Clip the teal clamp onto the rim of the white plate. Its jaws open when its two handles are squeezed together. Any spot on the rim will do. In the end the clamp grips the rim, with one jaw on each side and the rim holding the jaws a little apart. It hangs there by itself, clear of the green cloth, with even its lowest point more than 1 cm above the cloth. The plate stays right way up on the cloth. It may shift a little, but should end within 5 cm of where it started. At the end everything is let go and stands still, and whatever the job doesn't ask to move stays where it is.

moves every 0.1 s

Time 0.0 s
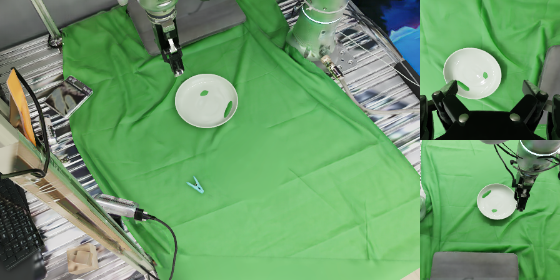C564 R474703403501600501541501409093e567551453

R501504490499504497460
R502507481499509494460
R502514462498516489460
R502518447497521485473
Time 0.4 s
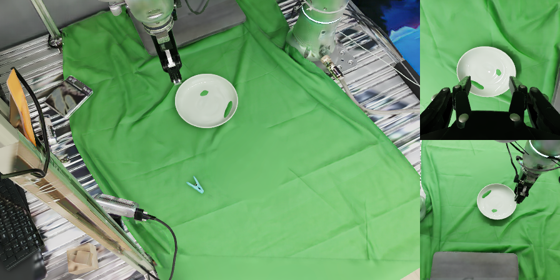C564 R478707393513599498523495403055e559554448

R499521440496523484490
R497521439496523484495
R498522440496523484500
R498524440496524484500
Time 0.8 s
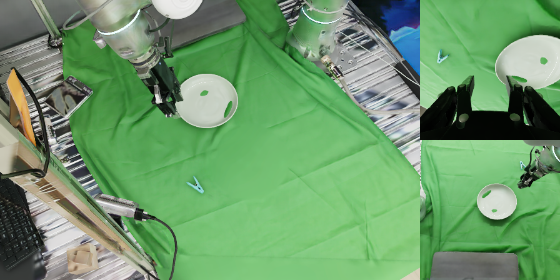C564 R480715370533593484486489402048e541562436

R500526442496524483500
R501528445496524483500
R502530447496524483500
R505532448496524483500
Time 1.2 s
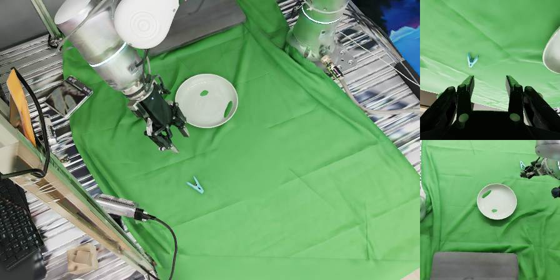C564 R482725348546582465449491414048e526574429

R507534454496522485500
R509535462497519486500
R510528477498514489500
R508521487499509493500
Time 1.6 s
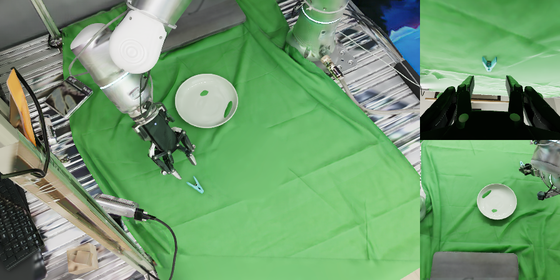C564 R485736335548572450429499429048e517583425

R503510495500504497500
R502504498
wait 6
R501502499
R502505498
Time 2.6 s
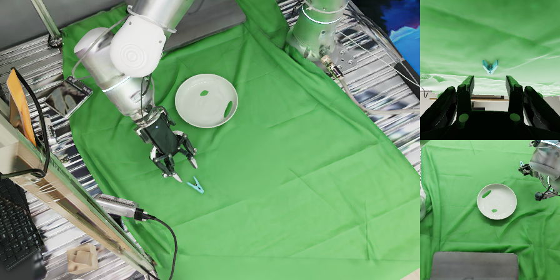C564 R486738334549571449428500431048e516585425

R505510496
R508513493
R509514493
R509514494
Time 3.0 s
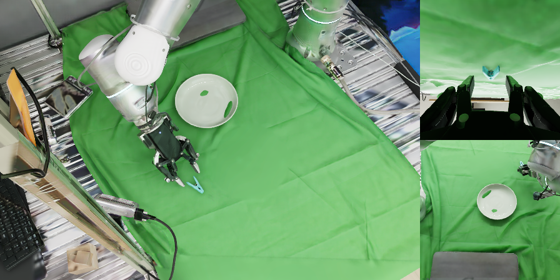C564 R488743332548571449428500431048e515587423

R507510496
R505507497
R502503498499500500482
R501501499499500500482
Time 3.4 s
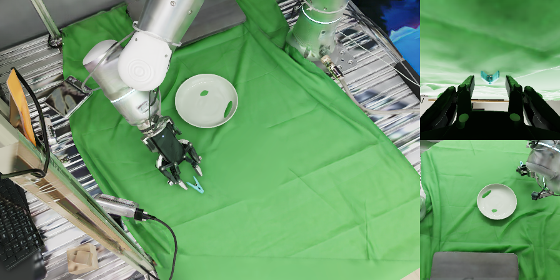C564 R489745331549571449428500431039e514588422

R500500500500500500475
R500500501500500500491
R500500501500500500484
R500499501500500500491
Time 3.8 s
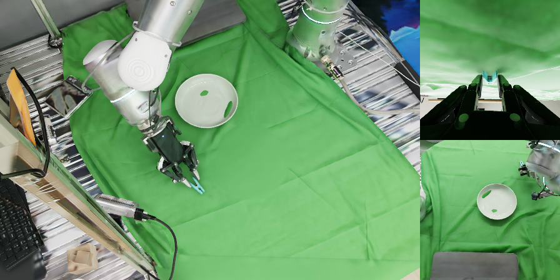C564 R489745331549571449428500431018e514588422

R500499501500500500478
R500500501500500500486
R499500501500500500486
R500499501500500500487
R500499500
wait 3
R500490504503502498490
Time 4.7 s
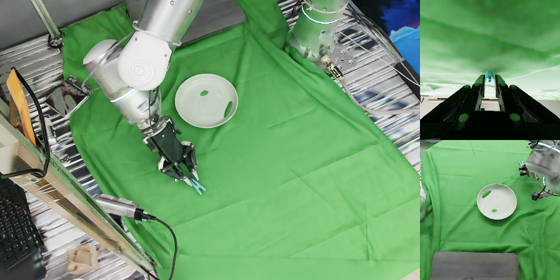C564 R490745331549571449427501431013e515587422

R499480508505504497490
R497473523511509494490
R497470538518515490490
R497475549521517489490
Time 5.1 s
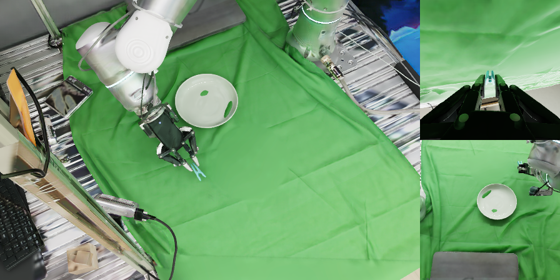C564 R490735341551574455419523447012e520580425

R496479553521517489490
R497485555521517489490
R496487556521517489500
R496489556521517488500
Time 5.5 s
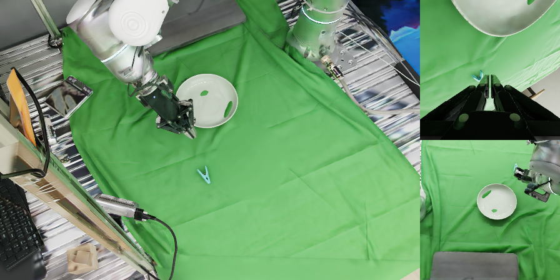C564 R490729362554577466416551480000e526574428

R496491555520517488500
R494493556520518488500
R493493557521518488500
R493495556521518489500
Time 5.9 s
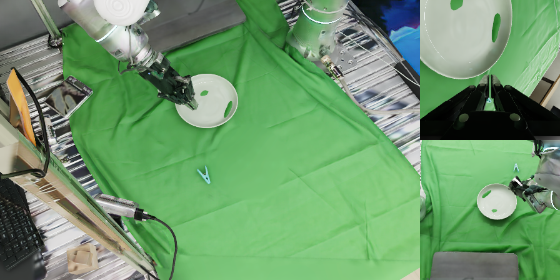C564 R491725384561575474427566518000e525574430

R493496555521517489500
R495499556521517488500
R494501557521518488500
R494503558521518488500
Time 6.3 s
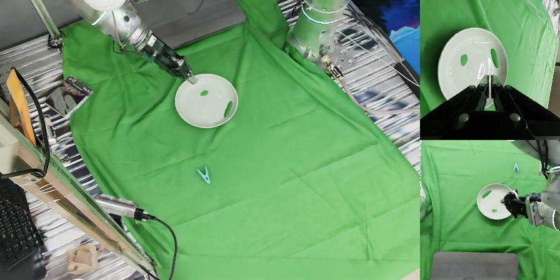C564 R491723405569570480448566554000e521577431

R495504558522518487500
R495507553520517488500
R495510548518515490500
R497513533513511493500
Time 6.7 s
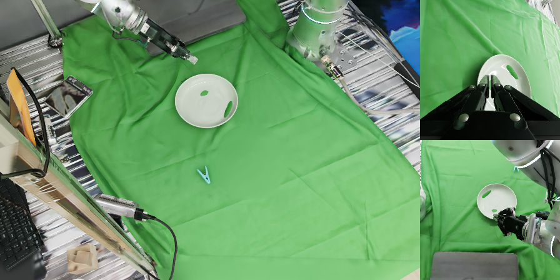C564 R490725424576563482474554580000e513584431

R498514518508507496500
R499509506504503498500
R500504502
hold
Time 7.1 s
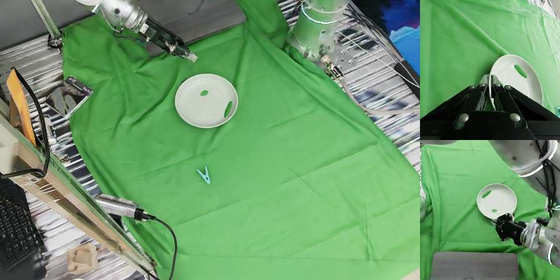C564 R490728427576562482478551583000e511587431

hold
hold
R500501491496497503540
R500501482493495506540
R502498464486490511540
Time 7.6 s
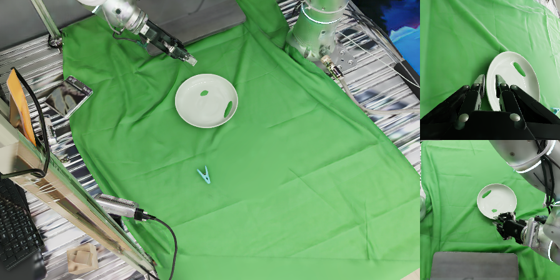C564 R489729423573566481470555578022e514584431

R504496452481485515533
R508495445480484516520
R511495444480484516507
R512496446480484516500
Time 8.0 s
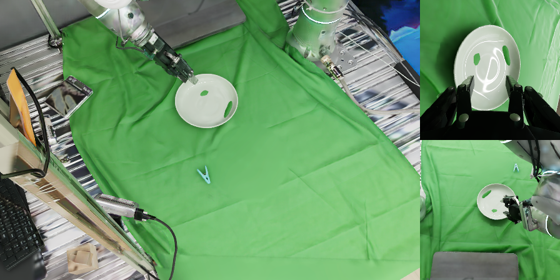C564 R488729403560576476441562551048e525574431

R512497447480484516500
R512498447480484516500
R512499447480484516500
R513500448480484516500
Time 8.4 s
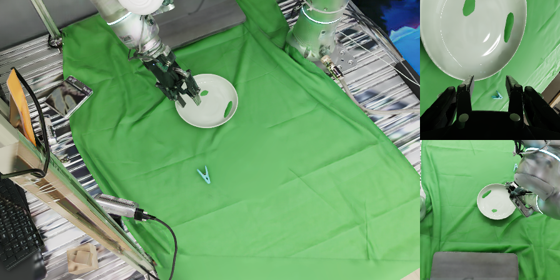C564 R488728382546581465417554516048e533567433

R513501448481484516500
R513504449481484515500
R513505448480484515500
R512509449481484515500
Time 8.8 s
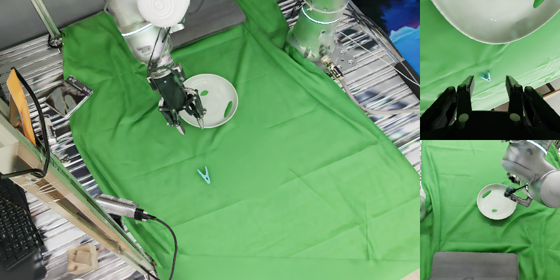C564 R489730362536579451407531482048e535566434

R513512451481485515500
R514516456482486514500
R514520462484487512500
R511518475489491507500
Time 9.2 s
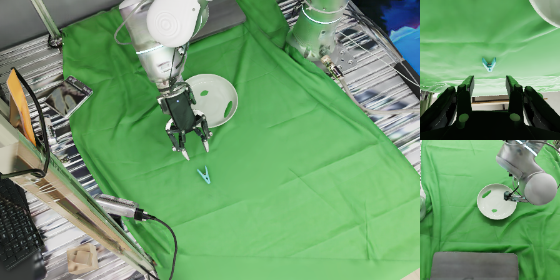C564 R493735346531573439409504459048e529570433

R507514485494496504500
R501507493497499502500
R502502497
hold
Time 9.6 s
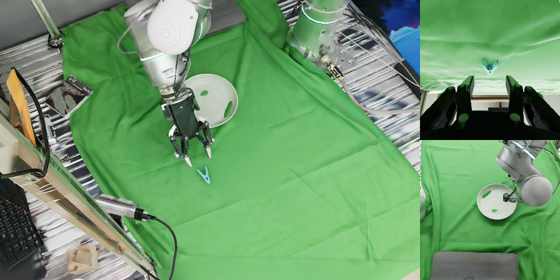C564 R494738343530571437410500457048e526573432

hold
hold
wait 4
R501503498
R501505497
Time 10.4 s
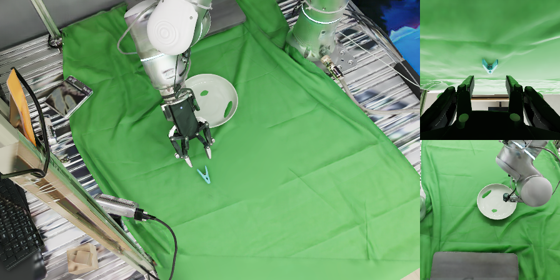C564 R494738343531571436410500457048e525573432

R503510495
R504513492
R505514492
R505514492
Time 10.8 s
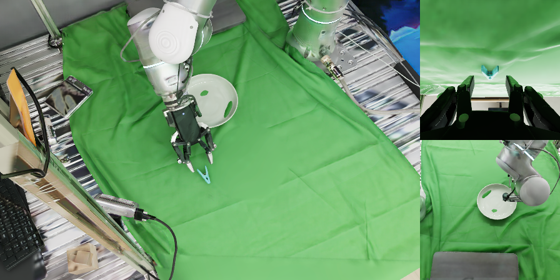C564 R495743340531571436410500457048e523576430

R503510494
R502507496
R500503498500500501482
R499501499500500501482
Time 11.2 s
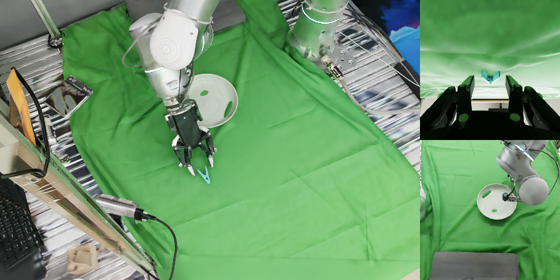C564 R496745339530571436410499457039e522578428

R501500500500500500475
R501500500500500500491
R501500500500500500484
R501500501500500500491
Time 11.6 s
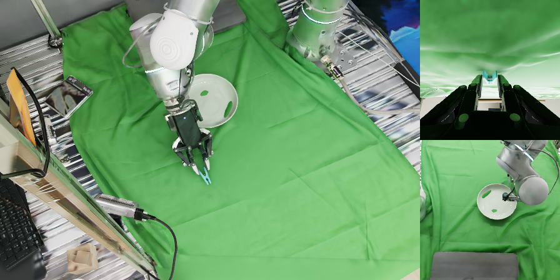C564 R496745339530571436410499457018e522578428

R500500501500500500478
R500500501500500500486
R500500501500500500486
R500500501500500500488
R500500501500500500488
R500500501500500500488
R500491504502501498490
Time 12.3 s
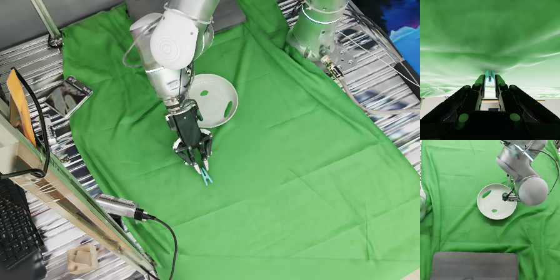C564 R496745340531571436410501457013e522577429

R499482506504502497490
R495473518509507494490
R495470529514511489490
R493473541517513487490
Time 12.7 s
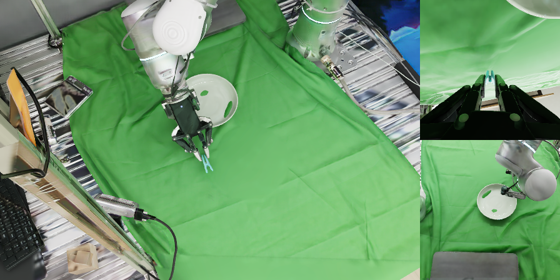C564 R497736348534576444407521470013e530570431

R490477547518514487490
R489481550519514487490
R489484550519514486490
R489487549518514486490
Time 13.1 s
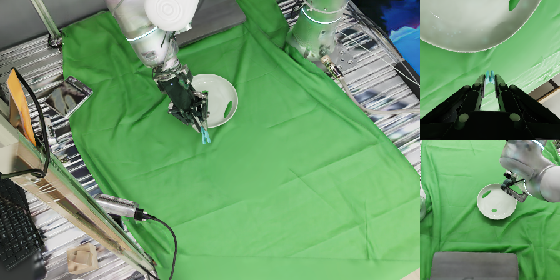C564 R496729368542581459411546499013e536565433

R487488549518515487490
R486489550518515487490
R486490550518515486490
R485493551518515486490
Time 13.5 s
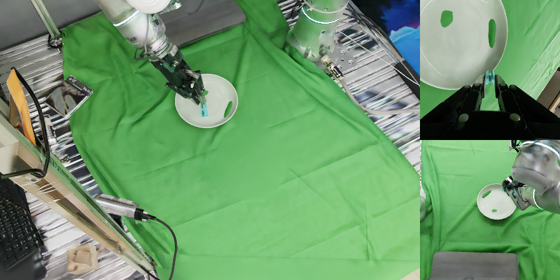C564 R495725388553580471427560531013e535566434

R485496551518515486490
R486498551519515486490
R486499552519515486490
R486502552519515486490
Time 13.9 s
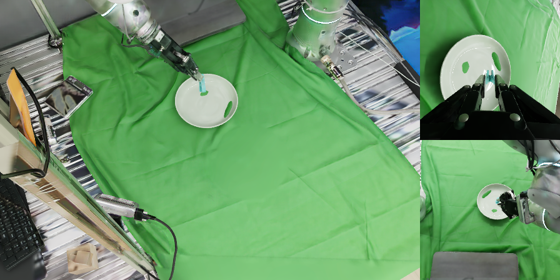C564 R493723408565573479451561561013e526572432

R486504553519515486490
R487507548517514487490
R488509543515512488490
R490512528511509492490
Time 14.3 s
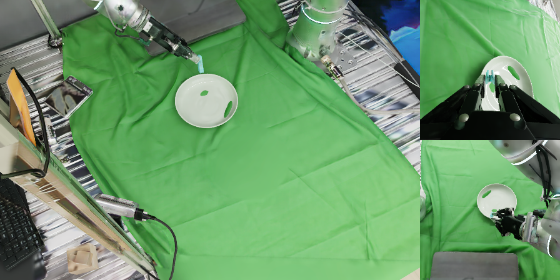C564 R491725425575564482475552582013e515582432

R492514515508506495490
R496508505503502498490
R497504501
R497501500e499503495
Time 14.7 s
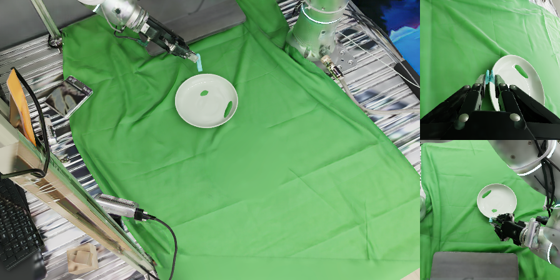C564 R490728427576563482479549584013e511586431

R497501500e500502495
R498501501
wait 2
R499501499
R498502498500500499490
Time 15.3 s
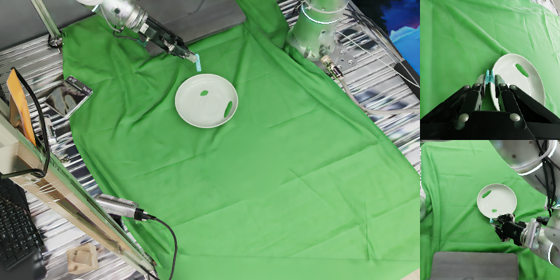C564 R490728427576563483479549585013e511587430

R499506496500500498490
R499509495500500497490
R501510494e493514489
R501511494e496511487
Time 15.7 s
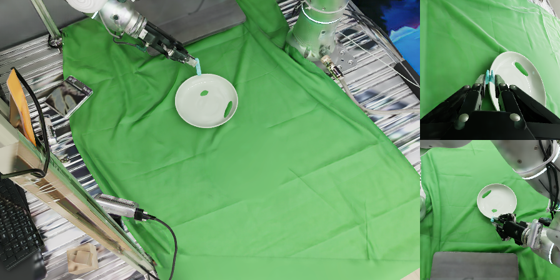C564 R490731425578560482481550584013e509591428

R501510497
R500508498
R500506498
R500504498
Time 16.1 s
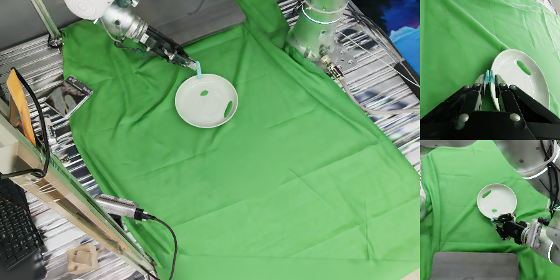C564 R490734424578560483481550585013e508593426

R500502498
R500501499e501502494
R499501499e501502494
hold
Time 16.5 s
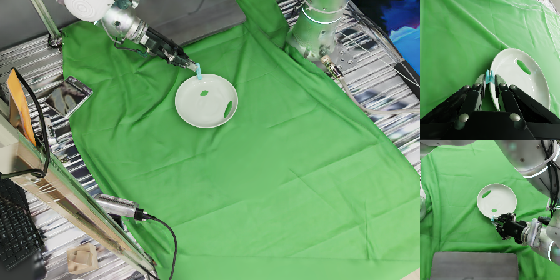C564 R490734424578560483480550585013e508594424

hold
hold
hold
hold
hold
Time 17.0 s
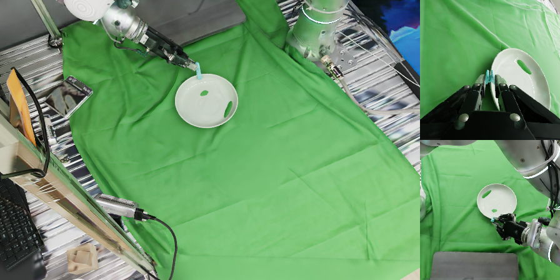C564 R490734424578560482480550585013e508594424

hold
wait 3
R501500500500500500514
R501500500500500500514
R501500500500500500536
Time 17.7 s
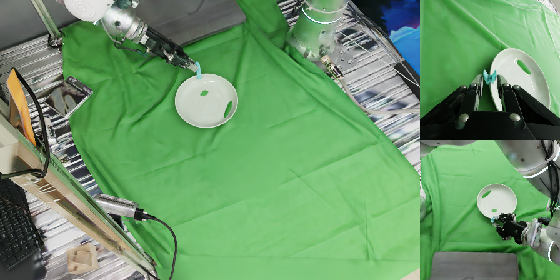C564 R490734424578560483480550585024e508594424

R500500500500500500527
R500500500500500500521
R500500500500500500508e501502492
R496494502e502501494
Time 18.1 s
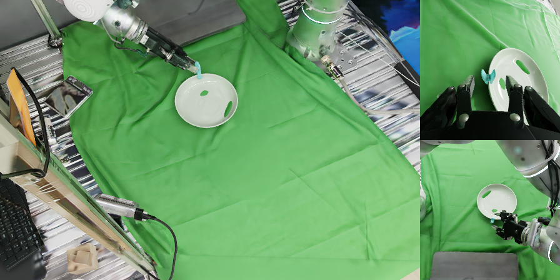C564 R490734423578560482480550584048e508594424

R493489507
R483476512
R476465516
R470464517
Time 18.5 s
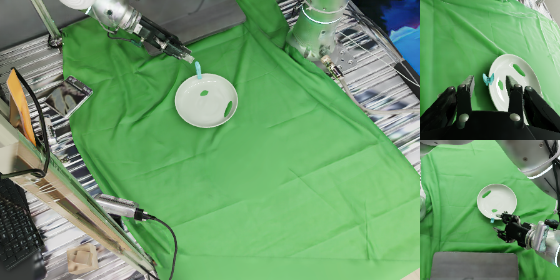C564 R486724428579559483481550585048e508594425

R471467515
R480477510
R485485506e499501499
R493493502e500502496
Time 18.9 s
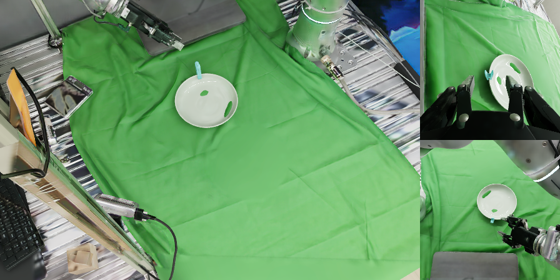C564 R479716432578560482481550584048e507593428

R496498502
hold
hold
hold
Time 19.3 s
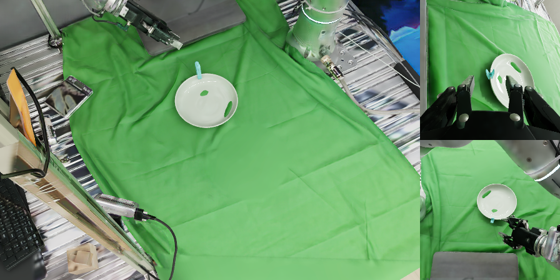C564 R479716432578560483480550585048e507593428

hold
hold
hold
hold
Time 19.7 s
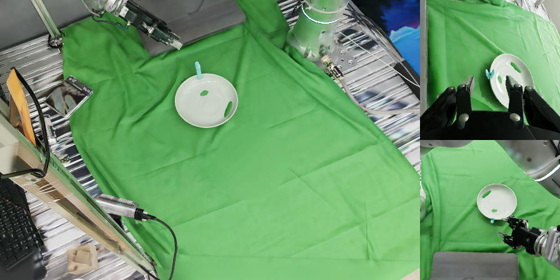C564 R479716432578560483480550585048e507593428

hold
hold
hold
hold
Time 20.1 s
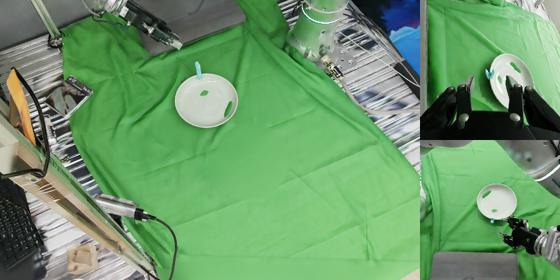C564 R479716432578560483480550585048e507593428

hold
hold
hold
hold
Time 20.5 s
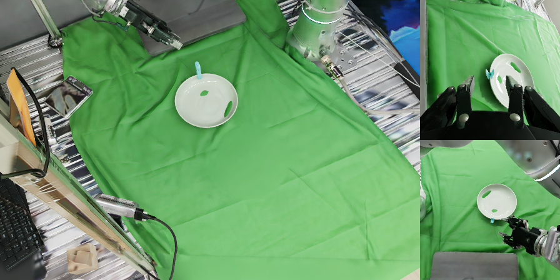C564 R479716432578560483480550585048e507593428

done
